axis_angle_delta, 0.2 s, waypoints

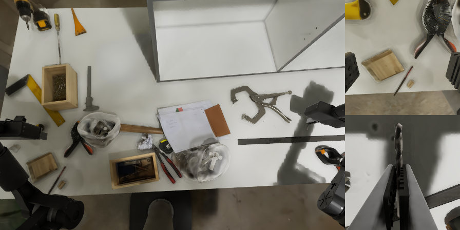R 563 -698 46, 0 -1 -100, -42 -91 1, 4. L 485 421 189, 0 -2 -100, -1 -100 2, 80. Camera 381 -52 870, 25 -3 -97, -1 -100 3

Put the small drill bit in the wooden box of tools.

right position: -0.9 3.6 1.8; rotation: -0.01 0.03 -1.00 1.0; gripper: 0.0
left position: 0.1 0.2 0.0
